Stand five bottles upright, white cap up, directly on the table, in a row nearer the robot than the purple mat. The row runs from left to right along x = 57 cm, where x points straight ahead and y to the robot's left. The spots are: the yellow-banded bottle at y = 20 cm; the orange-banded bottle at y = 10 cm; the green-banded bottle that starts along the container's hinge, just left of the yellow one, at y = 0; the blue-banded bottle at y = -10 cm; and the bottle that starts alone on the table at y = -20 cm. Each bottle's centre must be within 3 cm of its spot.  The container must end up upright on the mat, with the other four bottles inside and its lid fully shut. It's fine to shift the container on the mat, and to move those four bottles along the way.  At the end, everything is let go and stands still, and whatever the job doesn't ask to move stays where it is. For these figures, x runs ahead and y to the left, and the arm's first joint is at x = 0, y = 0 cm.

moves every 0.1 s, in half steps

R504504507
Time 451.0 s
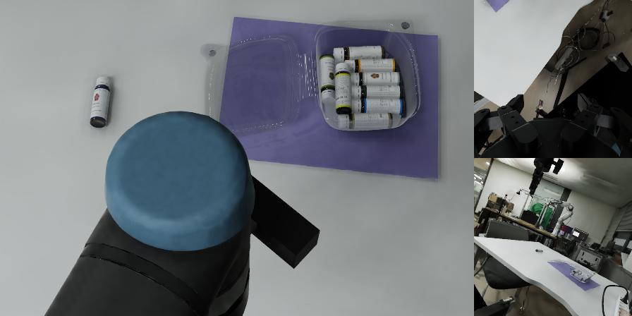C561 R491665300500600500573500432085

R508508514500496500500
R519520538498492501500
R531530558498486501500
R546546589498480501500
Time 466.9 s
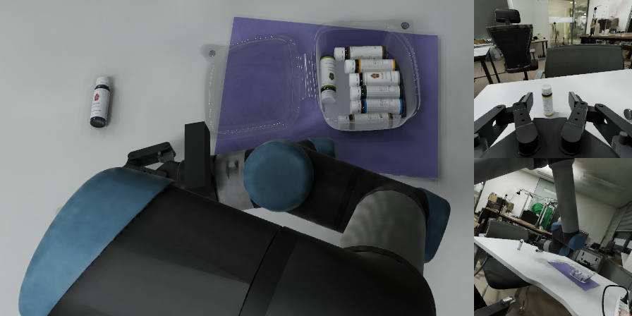C561 R455730364404527498500506600064

R637468564458550454528
R645470570452554449513
R648472572451558447500
R650474573451560446500
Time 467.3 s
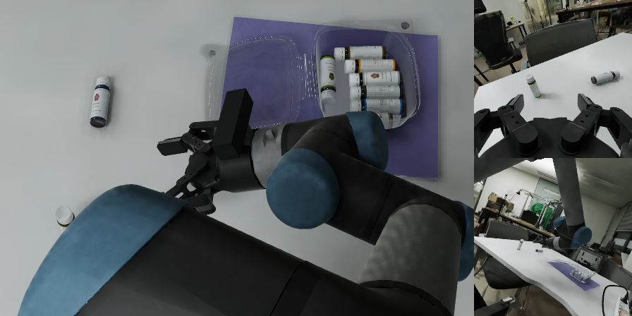C561 R472727372412546510523522595085

R653476574451560446500
R653478574451560446500
R655480576451560446500
R655482576451560446500
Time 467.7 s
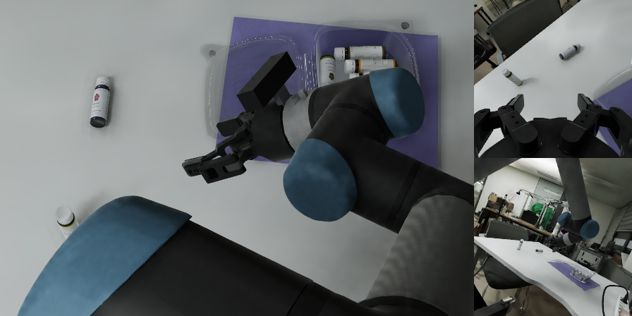C561 R489726381428568517550533580084

R657486575450560444500
R657488575450562444500
R657494575450562444500
R655498574450560444500
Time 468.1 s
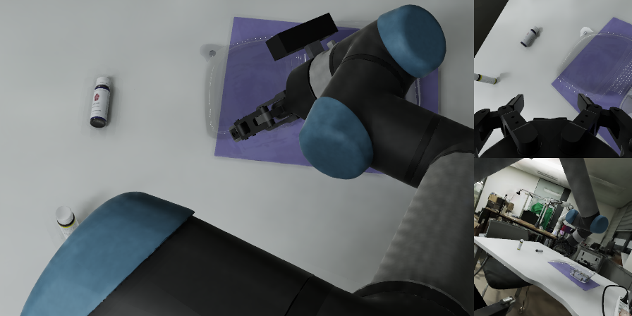C561 R508725390451585516575533557084

R655504574451560446500
R654506572451560446500
R649508569451558447500
R644510567451556447500
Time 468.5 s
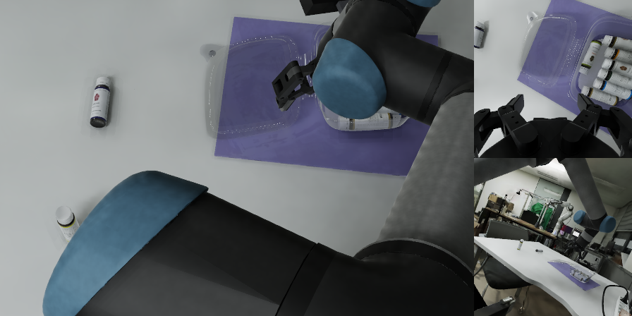C561 R526726399474596506592523531084

R629508558457550452500
R617508551461546457500
R598506543467538464500
R581506535473532470500
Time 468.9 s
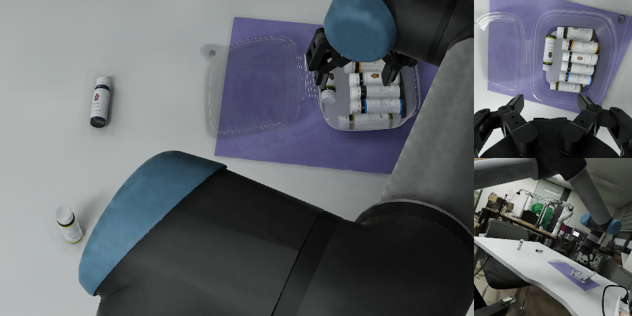C561 R540727406492599493599508509084

R559504525479522479500
R540502516485516484500
R526502509491510490500
R514500504494506493500
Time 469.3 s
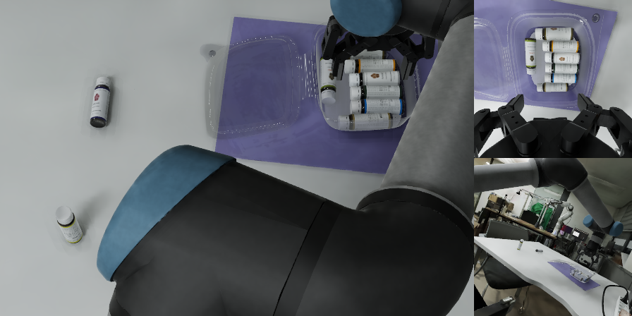C561 R546727408498599487600502502084

R506500500
R504500499
hold
hold
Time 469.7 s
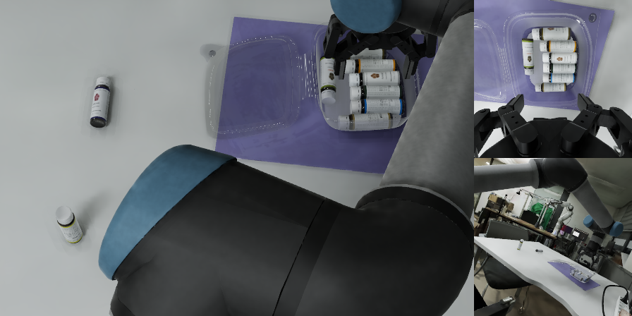C561 R547727409500599486600500500084

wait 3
R499508498
R499516496498500501500
R499540490494500500500
R499562484488500501500
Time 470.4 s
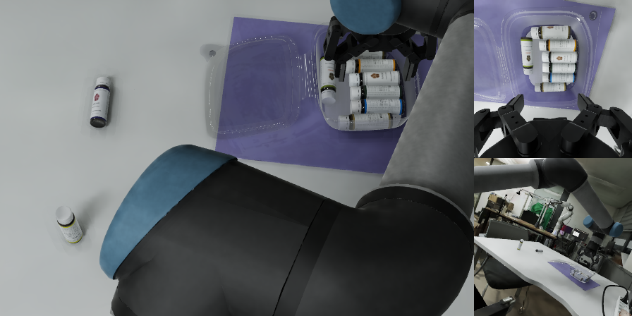C561 R547729408500599485600500500084

R498576478485500500500
R497584476485500500500
R498580478488500501500
R498576480492500500500
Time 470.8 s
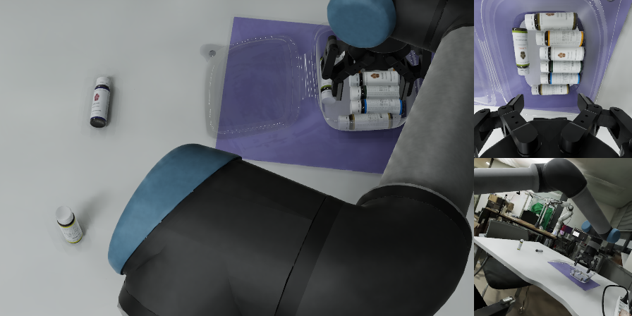C561 R547738406500598479600500500084

R499568482
R499562484
R499550488
R499540490
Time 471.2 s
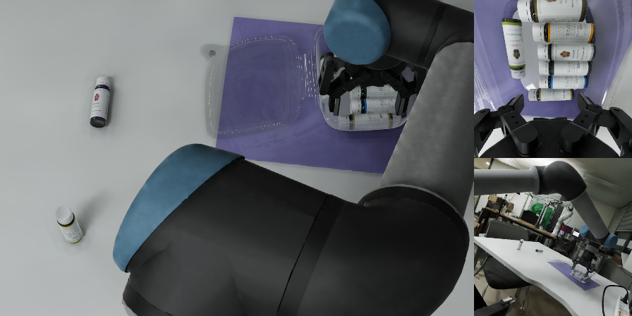C561 R546745404500597477600500500084

R500528492
R500518494
R501512496
R501508498
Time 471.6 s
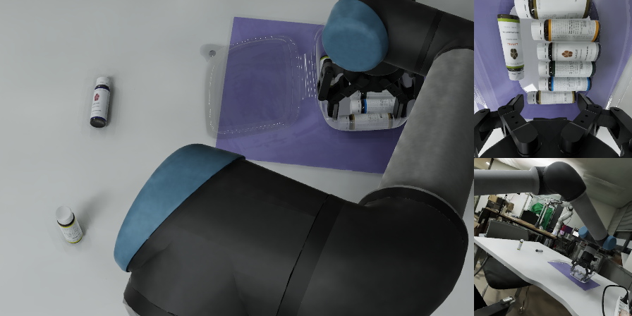C561 R546747403500597477600500500084

R501506498
R501504498
hold
hold
